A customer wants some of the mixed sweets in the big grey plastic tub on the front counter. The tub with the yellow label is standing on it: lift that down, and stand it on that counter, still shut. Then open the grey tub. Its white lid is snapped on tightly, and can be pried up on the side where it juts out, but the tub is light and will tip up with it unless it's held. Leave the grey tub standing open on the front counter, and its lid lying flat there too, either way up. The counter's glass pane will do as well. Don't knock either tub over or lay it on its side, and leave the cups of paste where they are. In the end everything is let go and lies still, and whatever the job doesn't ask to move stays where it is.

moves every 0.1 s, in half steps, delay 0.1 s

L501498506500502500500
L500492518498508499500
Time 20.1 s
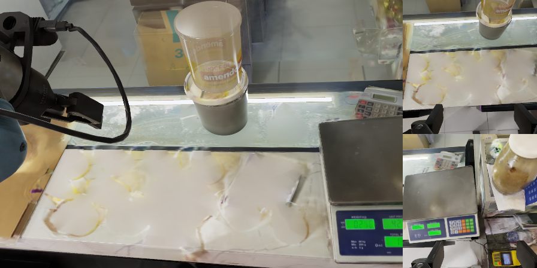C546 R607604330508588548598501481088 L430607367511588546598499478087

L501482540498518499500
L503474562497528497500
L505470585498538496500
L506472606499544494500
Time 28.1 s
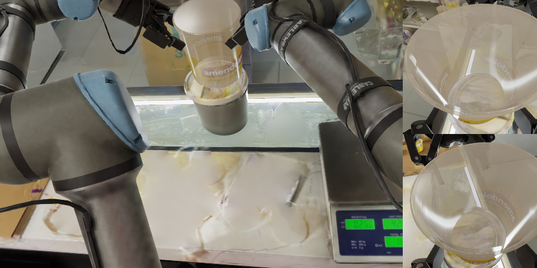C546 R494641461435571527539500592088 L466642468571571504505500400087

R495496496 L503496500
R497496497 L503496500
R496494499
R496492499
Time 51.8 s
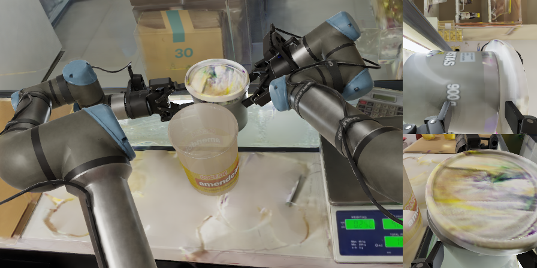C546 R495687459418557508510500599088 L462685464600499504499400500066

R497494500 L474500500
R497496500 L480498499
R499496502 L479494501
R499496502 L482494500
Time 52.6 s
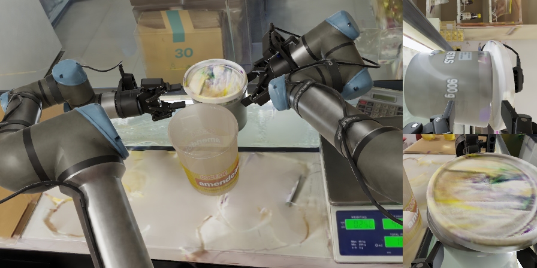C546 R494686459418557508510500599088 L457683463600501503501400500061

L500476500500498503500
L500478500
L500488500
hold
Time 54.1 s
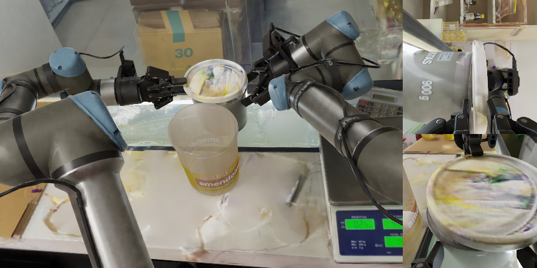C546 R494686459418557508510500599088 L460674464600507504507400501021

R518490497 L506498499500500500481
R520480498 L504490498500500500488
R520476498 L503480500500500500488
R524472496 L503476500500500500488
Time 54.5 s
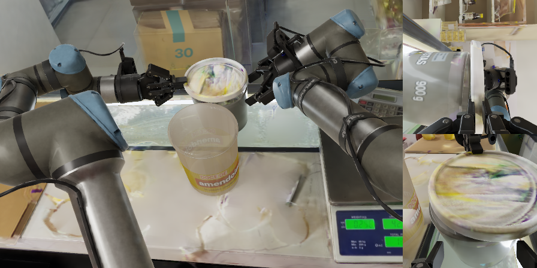C546 R498686459419557508510501599088 L460672464600507504507400501012

R524470496 L503470500
R524470496 L500470500
R521468497 L501472498
R513476497 L500478500
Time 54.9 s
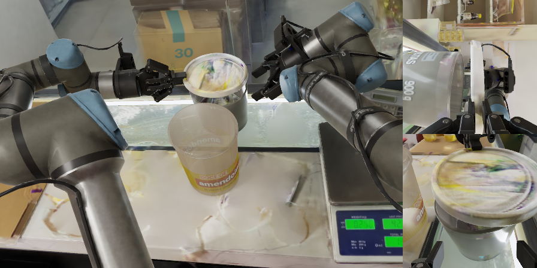C546 R502681458419557508510501599088 L461668464600507504507400501012

R504486498 L500488500
R500494500
R500494500
R500494500
R498494499
R498494499
R500496500
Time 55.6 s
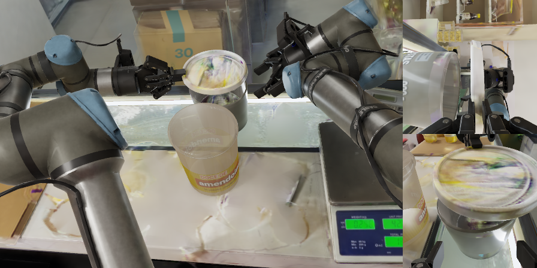C546 R503680458418557508510500599088 L461666464600507504507400500012

hold
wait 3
L448500509502496501490
L332500524499484504490
L223502527499474507490
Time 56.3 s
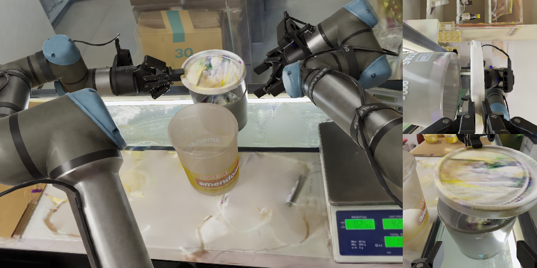C546 R503679458418557508510500599088 L456665464600507505507400500012

L289506517496478505490
L355506502500486503490
L449506499
L456502500
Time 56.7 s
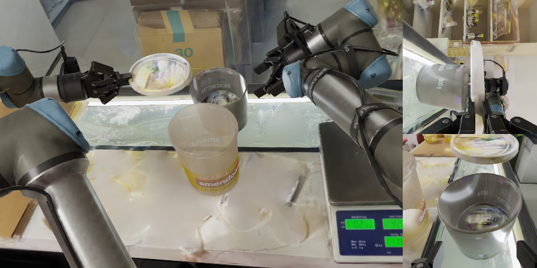C546 R503679458418557508510500599088 L421665467598510517510401501012

L497506500
L500504500
L500506500
L500504500
hold
L500508500
L497520500497502503490
L497538500498502509490
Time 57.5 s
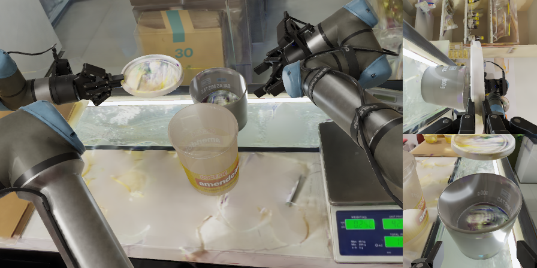C546 R503679458418557508510500599088 L418666467598510517510401501012

L497556500496504515490
L498568499496502517490
L494572501496502520490
L494574501496500520490
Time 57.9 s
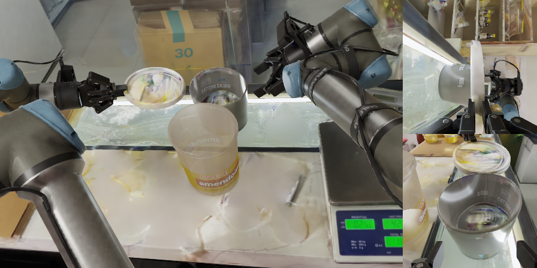C546 R503679458418557508510500599088 L418677467597519515519402503012

L492572504498500522490
L492566504496498520490
L492556504497498519490
L495540503497496516490
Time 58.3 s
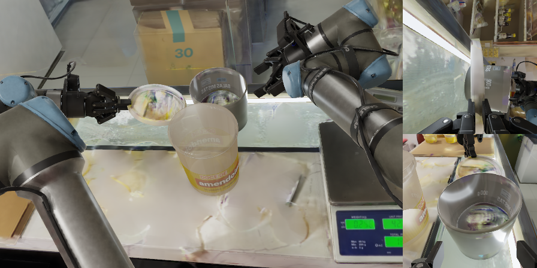C546 R503679458418557508510500599088 L416690468594532515531405505012

L497524503500498510490
L500508500
hold
hold
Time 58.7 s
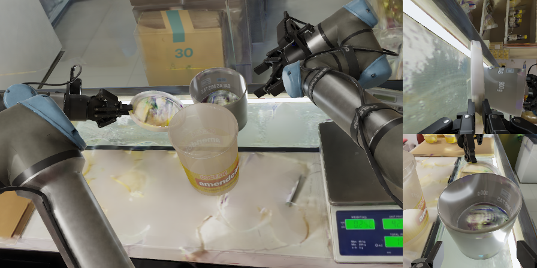C546 R503679458418557508510500599088 L415695468591537516537407506012

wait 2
L500504500
L500510500
L500514500500500500514
L500516500500500500510
L503514500498500499531
L507514501498500499525
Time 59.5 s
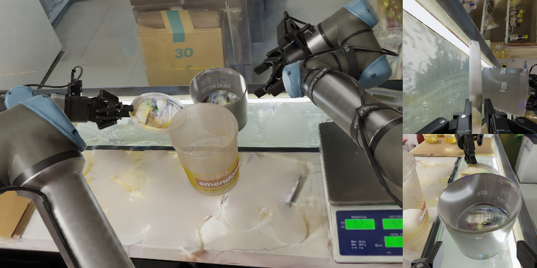C546 R503679458418557508510500599088 L415696468591537516537407506021

L510512500498500499540
L509510502500500500530
L509512502500500500540
L509512502500500500536
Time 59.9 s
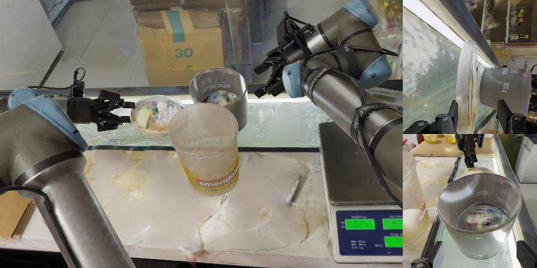C546 R503679458418557508510500599088 L417698468591537516537407506058

L503510500498500499522
L497506497498500499510
L487504497
L477502496
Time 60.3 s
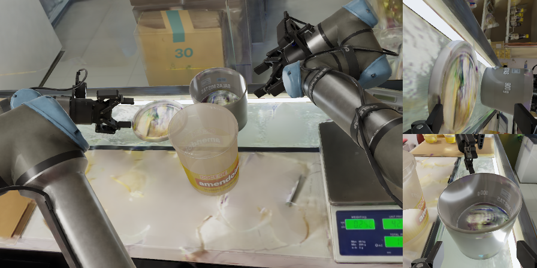C546 R503679458418557508510500599088 L417699468592537516536407506087

L473498495
L474496497
L481496497
L481490497
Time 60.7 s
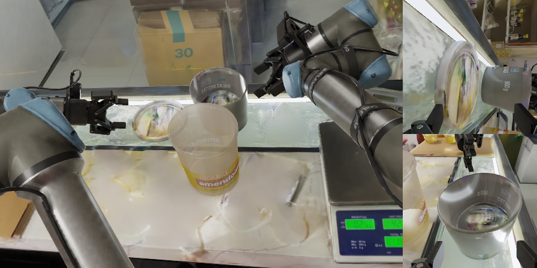C546 R503679458418557508510500599088 L413698468592537516536407506087

L480484496
L484486497
L486480498
L488476498
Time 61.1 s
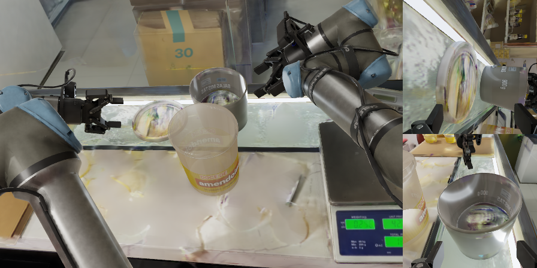C546 R503679458418557508510500599088 L411696467592537516536407506087

L488468498
L490466500
L494478501
L494488501
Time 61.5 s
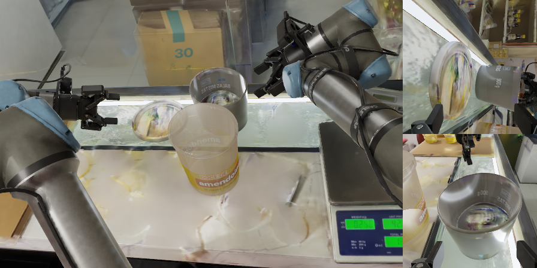C546 R503679458418557508510500599088 L409691467592537516536407506087

hold
hold
hold
hold
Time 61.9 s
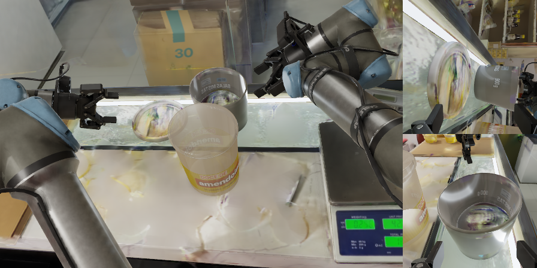C546 R503679458418557508510500599088 L409691467592537516536407506087

hold
hold
hold
hold
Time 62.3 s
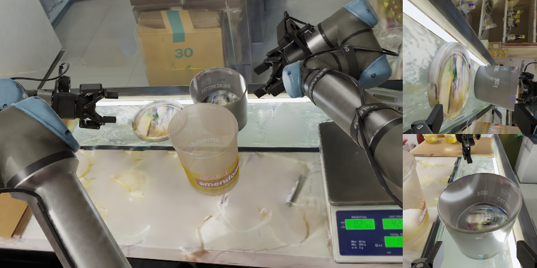C546 R503679458418557508510500599088 L409691467592537516536407506087

hold
hold
hold
hold
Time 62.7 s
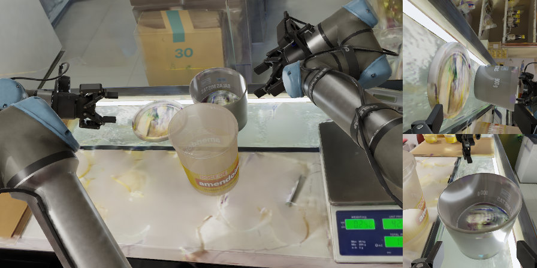C546 R503679458418557508510500599088 L409691467592537516536407506087

done
